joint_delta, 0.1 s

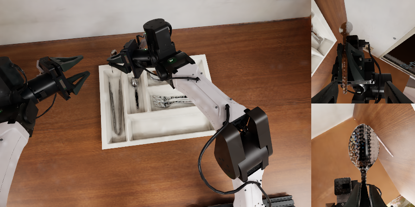R joints 24 129 108 -9 -48 92, 503 103 207, 23 91 -35, -52 -19 -83, 10. L joints 8 97 71 -3 58 -89, 462 176 260, 58 -77 -26, 49 7 87, 48. Camera 162 9 756, 32 -5 -95, -11 -99 1

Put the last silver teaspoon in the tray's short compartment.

R520445472364682281490 L573486489407398744490
